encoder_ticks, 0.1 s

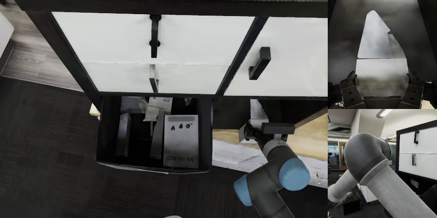R joints -230 -43 86 -159 -54 -50, 711 -418 171, 68 10 -73, 14 -99 0, 58. Camera 402 -115 1051, 34 5 -94, 17 -99 1
-571,1553,3025,244,1429,1481,58

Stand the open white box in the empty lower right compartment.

-573,1531,3026,260,1444,1482,18
